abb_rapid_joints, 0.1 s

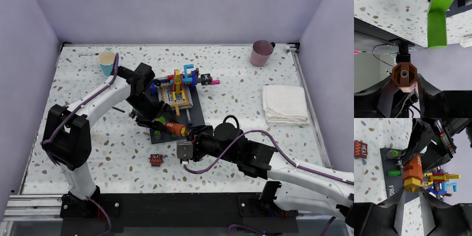R joints 60 56 36 -4 -1 -54, 193 -24 189, 45 80 -40, 67 -1 74, 26. L joints -29 103 83 -69 40 -90, 226 25 162, -30 -57 -76, 88 -48 1, 36. Camera -168 10 949, 48 0 -88, -1 -100 0
T_ROB_R: MoveAbsJ [59.6,55.5,35.7,-3.5,-0.7,-54.3], vmax, fine, tool0;
T_ROB_R: g_MoveTo 26.2;
T_ROB_L: MoveAbsJ [-29.1,102.9,82.7,-68.7,40.1,-90.0], vmax, fine, tool0;
T_ROB_L: g_MoveTo 35.8;

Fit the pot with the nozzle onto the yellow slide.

T_ROB_R: MoveAbsJ [56.9,56.2,37.5,-4.7,-4.1,-38.6], vmax, fine, tool0;
T_ROB_R: g_MoveTo 0.0;
T_ROB_L: MoveAbsJ [-29.5,102.9,82.7,-69.0,40.2,-90.3], vmax, fine, tool0;
T_ROB_L: g_MoveTo 0.0;
